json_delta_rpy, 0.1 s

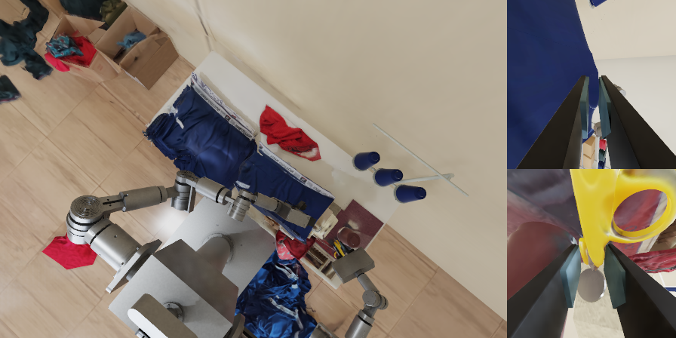R 449 -414 41, 27 60 -75, -91 41 -1, 24. L 440 -191 291, 26 -87 -43, 3 -44 90, 9. Camera 369 26 1308, 9 7 -99, 63 -78 0

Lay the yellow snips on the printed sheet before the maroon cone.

{"right": {"position": {"x": -0.2, "y": 0.5, "z": -1.2}, "grip": 0.25}, "left": {"grip": 0.00}}
